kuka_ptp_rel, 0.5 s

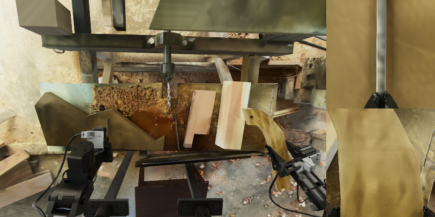R joints -49 111 85 -49 -37 -63, 349 -462 123, 59 25 -77, 34 -94 -4, 61. L joints -6 100 63 -40 0 -5, 350 182 58, 23 -2 -97, -2 -100 2, 6. Camera 579 -41 637, -17 -1 -99, 0 -100 1

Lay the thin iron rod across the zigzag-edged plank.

R: GRIP(43.8)
L: PTP_REL {A1 0.22, A2 0.65, A3 -0.46, A4 0.74, A5 1.15, A6 1.88}
L: GRIP(0.0)
